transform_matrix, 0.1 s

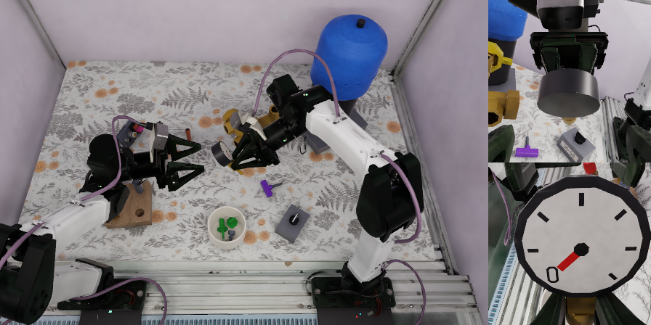R 250 -11 230, -32 80 -50, 92 15 -35, 18. L 245 75 257, 17 -99 2, -92 -15 35, 75. Camera -161 4 956, 49 -4 -87, -1 -100 4
right matrix: 0.209 0.923 -0.322 0.250 0.576 0.150 0.803 -0.011 0.790 -0.354 -0.501 0.230; gripper: 0.018
left matrix: 0.346 -0.923 0.169 0.245 0.079 -0.151 -0.985 0.075 0.935 0.355 0.020 0.257; gripper: 0.075

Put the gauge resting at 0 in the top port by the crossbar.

right gripper: 0.000
left matrix: 0.322 -0.933 0.163 0.246 0.094 -0.139 -0.986 0.069 0.942 0.333 0.043 0.257; gripper: 0.076
